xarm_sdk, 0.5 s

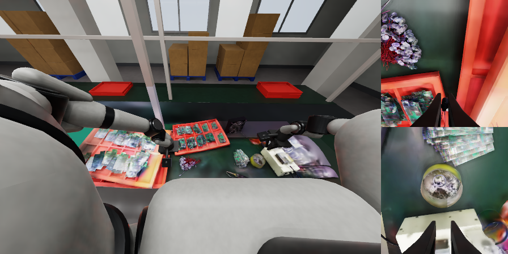R 389 -373 173, 0 10 -100, 100 2 0, 14. L 388 168 113, 10 -1 -99, -2 100 -1, 6. Base. Camera 63 61 669, 70 -1 -72, 0 -100 1
right.set_servo_cartesian([388.7, -372.5, 173.0, 179.8, -5.7, 91.3])
right.set_gripper_position(128)
left.set_servo_cartesian([388.3, 168.4, 113.1, -179.6, 5.9, -178.8])
left.set_gripper_position(61)
base.move(0.0, 0.0, 0.0)

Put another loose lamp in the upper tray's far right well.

right.set_servo_cartesian([388.8, -372.8, 173.1, 179.7, -5.6, 91.2])
right.set_gripper_position(136)
left.set_servo_cartesian([471.6, 258.4, 122.5, -180.0, 11.3, -178.0])
left.set_gripper_position(18)
